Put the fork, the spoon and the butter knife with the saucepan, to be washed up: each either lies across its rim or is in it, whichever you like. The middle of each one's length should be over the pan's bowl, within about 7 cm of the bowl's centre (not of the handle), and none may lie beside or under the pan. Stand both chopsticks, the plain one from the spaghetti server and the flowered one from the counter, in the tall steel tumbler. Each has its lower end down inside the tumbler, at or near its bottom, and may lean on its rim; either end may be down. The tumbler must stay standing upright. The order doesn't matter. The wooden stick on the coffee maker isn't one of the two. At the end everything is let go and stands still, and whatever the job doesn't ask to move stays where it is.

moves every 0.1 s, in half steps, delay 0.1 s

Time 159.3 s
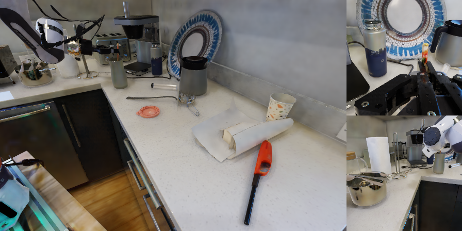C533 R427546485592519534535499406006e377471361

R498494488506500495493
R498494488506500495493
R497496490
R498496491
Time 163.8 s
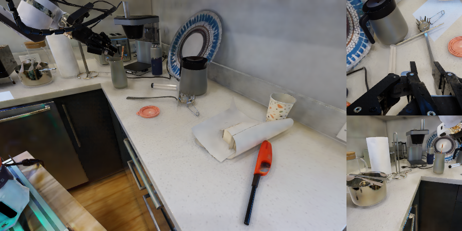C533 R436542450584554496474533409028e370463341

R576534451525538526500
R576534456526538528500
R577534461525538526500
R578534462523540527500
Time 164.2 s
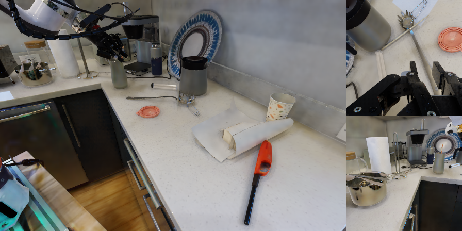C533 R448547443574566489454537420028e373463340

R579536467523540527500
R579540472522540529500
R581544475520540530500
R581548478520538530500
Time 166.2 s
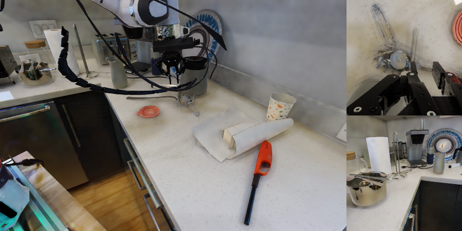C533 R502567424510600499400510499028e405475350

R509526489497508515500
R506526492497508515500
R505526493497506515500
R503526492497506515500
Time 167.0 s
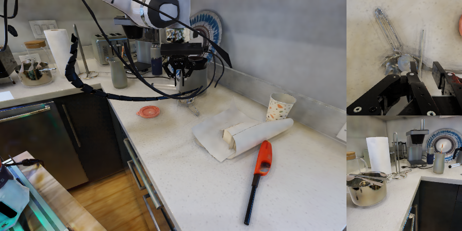C533 R507569423504600503400504506028e410478350

R486518496492500509500
R486518496492500509500
R489516499494500508500
R493512501
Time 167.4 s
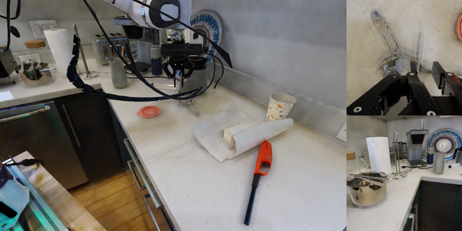C533 R506570422501600501400501506028e411478351

R496506501
hold
hold
hold
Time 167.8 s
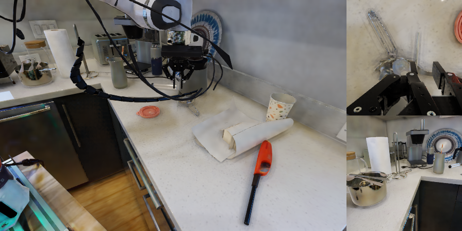C533 R505571423499600500400499505028e412479352

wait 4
R499522498
R499544496
R499566496
R502580496
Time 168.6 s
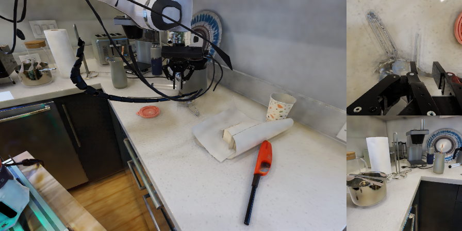C533 R505573422499600499400499506028e412480352

R504580499
R506574500
R504566502
R504560502
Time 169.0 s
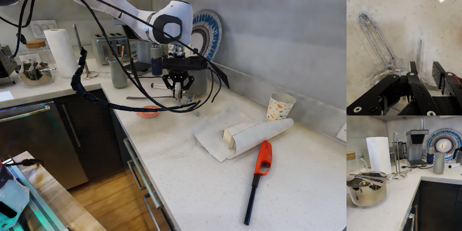C533 R505585422498600499400498506028e414482353

R504554502
R503548500
R503534500
R503522500
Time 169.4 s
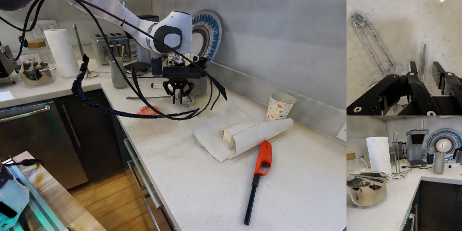C533 R505591422497600499400497506028e416484354

R504512502503498495500
R504508502503498495500
R502506499
R499504498
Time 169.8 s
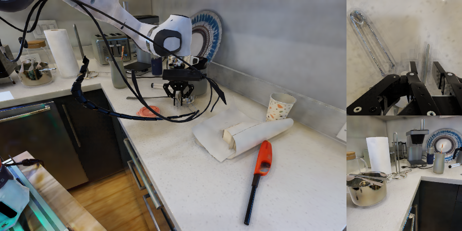C533 R505593422499600500400499506028e416484355

R497500497499498498471
R499496496499498498471
R499494496499498498474
R499494496499498498484
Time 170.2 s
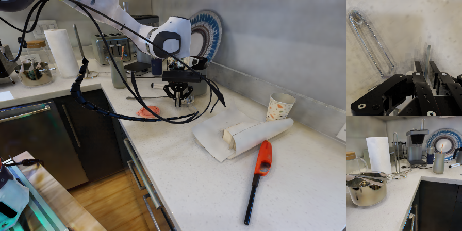C533 R505593422499600500400499506011e416484354

R499494496499498498493
R500496497499500498495
R499498498500500500495
R500500500500500500495
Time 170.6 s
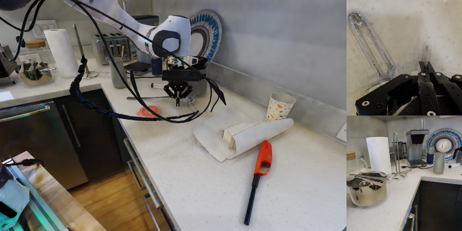C533 R505593422500600500400500505004e415483354

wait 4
R496484495
R492468488
R491442487
R491418484
R490404482
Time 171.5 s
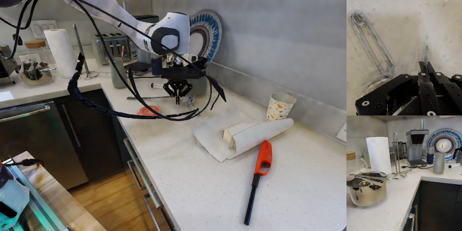C533 R505589421501600500400501505004e414482353

R489398481
R489426483
R491458489
R495484494498500507495
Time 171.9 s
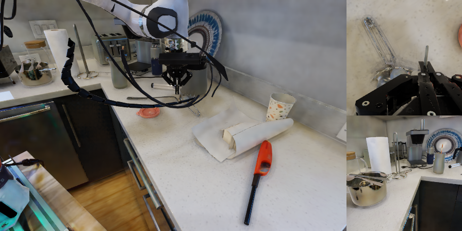C533 R504576419503600501400503506004e410477350

R496500495498500507495
R497504497498500507495
hold
hold
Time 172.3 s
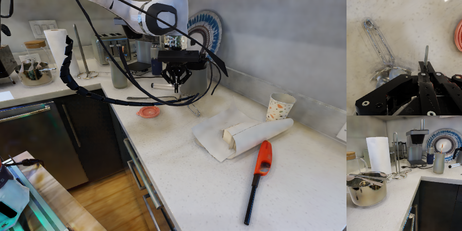C533 R503574419502600500400502506004e409477350

R504500505
R505500509
R505500509
R502500509
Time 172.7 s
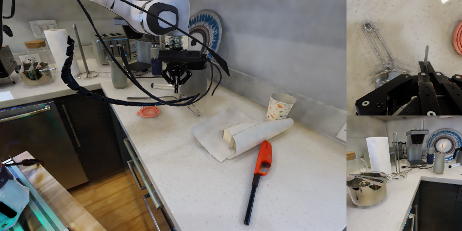C533 R504574418500600499400500505004e410477350

R500500506
hold
hold
hold
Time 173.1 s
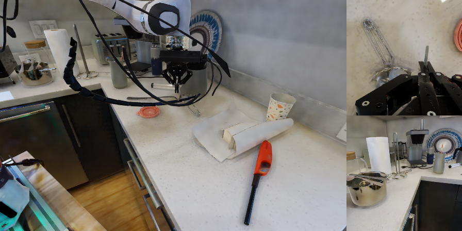C533 R504575419500600500400500505004e410478350

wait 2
R494494502497496497495
R491488508496494495495
R476468521490486488495
R466448531483478480495
R456432538476472475495
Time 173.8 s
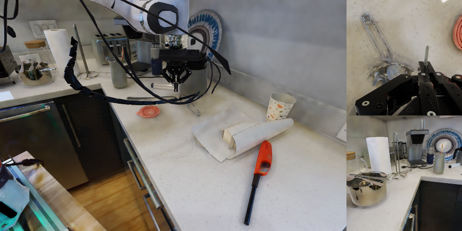C533 R502573422502600498400502500004e408477351

R450424540475472474495
R449422538474474472495
R453424535475474471495
R456426535475474471495
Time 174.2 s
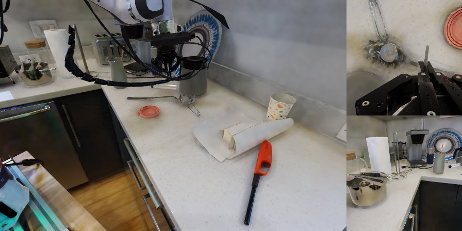C533 R495564429512599490402511484004e403475352

R459428535475476471495
R459428535474476470495
R459428538476476468495
R458426541477474470495
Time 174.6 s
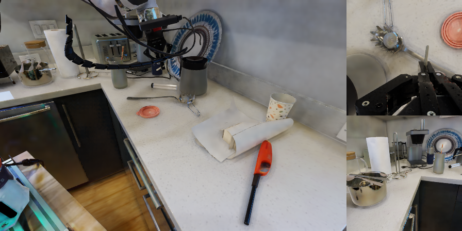C533 R487552437528594480408520465004e397473354

R458426541477474470495
R460424542477474470495
R460424542477474470495
R460424545477472470495
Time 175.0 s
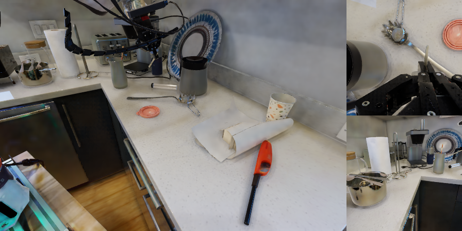C533 R480543444542587475417526450004e393472356

R461424547477470470495
R461424547475470471495
R459422548475468471495
R459424548475468471495
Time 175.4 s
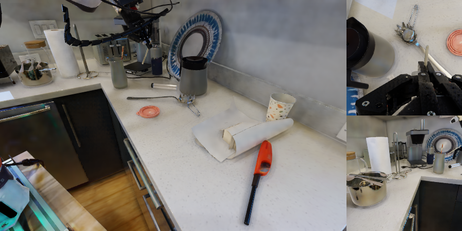C533 R474534450555579473427529437004e389472358

R459424551475468471495
R458426552475468471495
R457426555475468471495
R454428557475468471495
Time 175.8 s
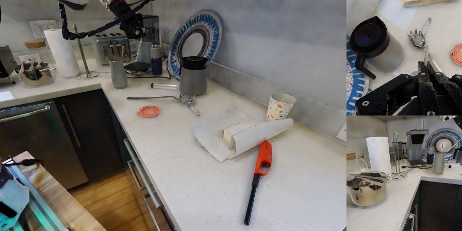C533 R467524457568568473442528424004e385472360

R454430560475468471495
R451434563477468473495
R451436566475468474495
R449440567474468472495
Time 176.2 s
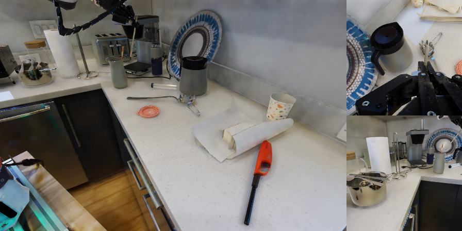C533 R459514464579557477458524413004e382472362

R446444569474468472495
R440452572475466471495
R435458571477466473495
R434468567478468474495
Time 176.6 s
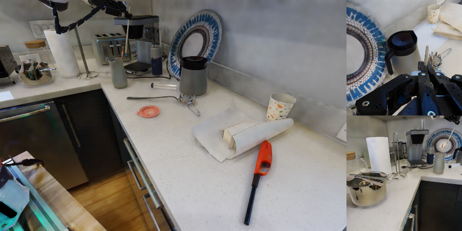C533 R451506472588545484475516405004e379473364

R437478559479472476495
R446488551482476479495
R463494537487482482495
R469498529490484485495
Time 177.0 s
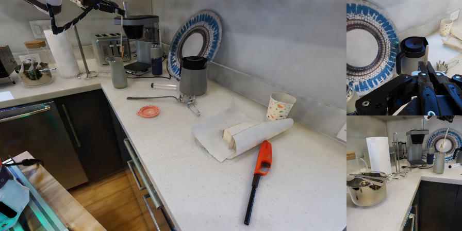C533 R443504479593536491488508401004e376474365

R473500523490486485495
R470500523491486487495
R470502523493486485495
R471502522494486487495
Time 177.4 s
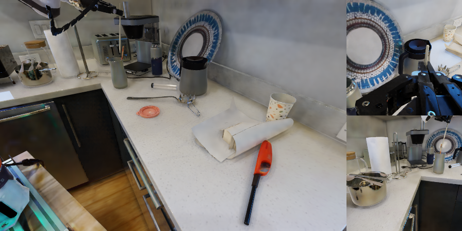C533 R440504482594532494492504400004e375474366

R473502521494486487495
R473502521495486488495
R473502521495486488495
R477500519497488490495
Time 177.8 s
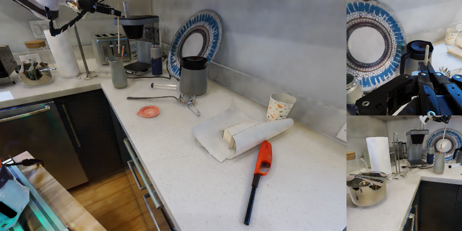C533 R437505483596529496496501400004e375474367

R483498517498490491495
R486498514499490493495
R489498515499492493495
R489498515501492492495
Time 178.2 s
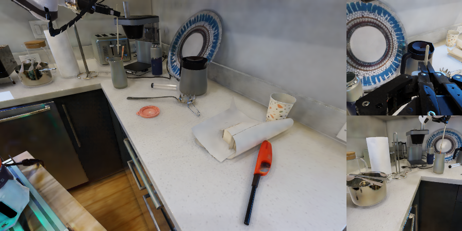C533 R436505484596529497497500400004e374474367

R489498515501492492495
R489500512500492494495
R492502509502494496495
R498500504
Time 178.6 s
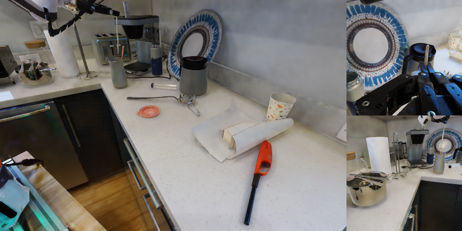C533 R435505485597526499499499400004e374474367

hold
R504498499
R503496497
R500496497
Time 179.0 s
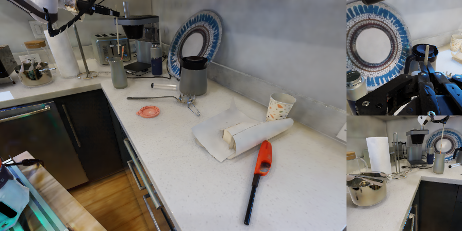C533 R435505486597525500501499400004e374474367

R499496496
R497498497
hold
hold
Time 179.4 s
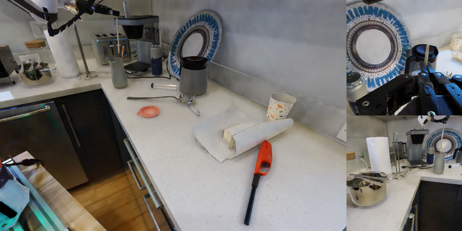C533 R435504486597525501501500400004e374474366

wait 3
R500518500500500503495
R497534500501500504496
R494562500
R489586499
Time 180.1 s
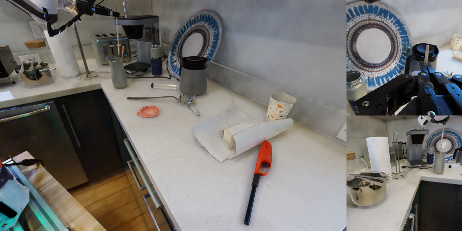C533 R435507486597525501501500400004e374474366

R490584501
R488592502
R487594503
R487586506
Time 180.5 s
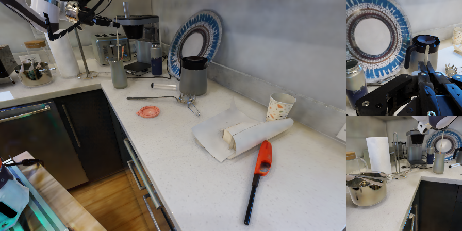C533 R433518485597526501501500400004e374475367

R487590506
R485588507
R488582508
R492560509
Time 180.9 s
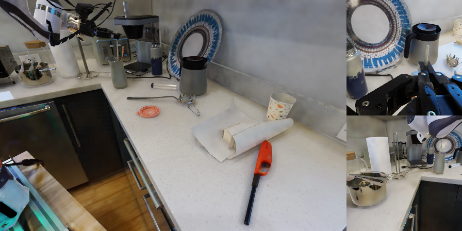C533 R431533484596527501501500400004e374477370

R493548511
R495540512
R495538512
R496536511
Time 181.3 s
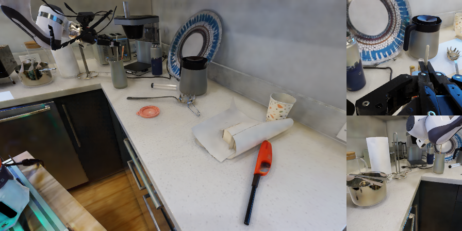C533 R430539484596527501500500400004e374478372

R496532511
R496528511
R498524513
R498522513
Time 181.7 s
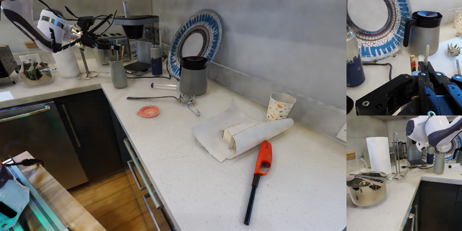C533 R429544484596527500500500400004e374479373

R498522513
R498518513
R499514511
R499510511
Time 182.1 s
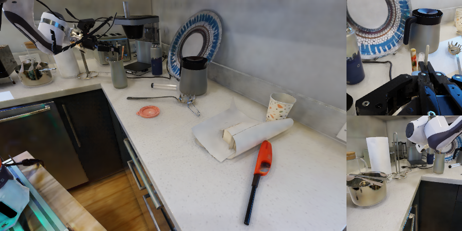C533 R429546484596527500500500400004e374480374

R499506511
R499504511
R499504511
R501504510
R501504510
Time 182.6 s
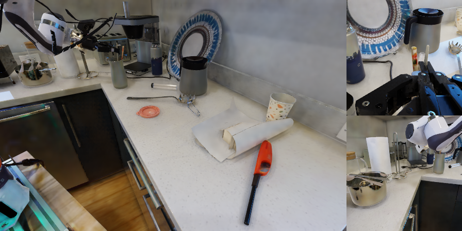C533 R429546484596527501501500400004e374480374

R501500507
R501498507
R501498504
hold
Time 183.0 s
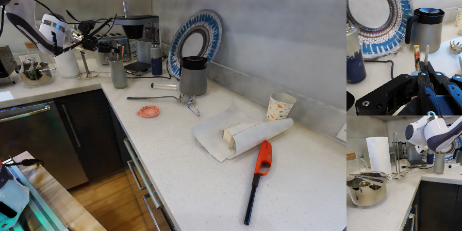C533 R429547485596527501501501400004e374481375

hold
hold
hold
hold
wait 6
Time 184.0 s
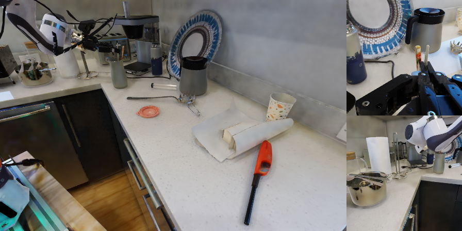C533 R429547486596527501501501400004e374481375

hold
hold
R499500498500500500522
R499500498500500500522
R499500498500500500520
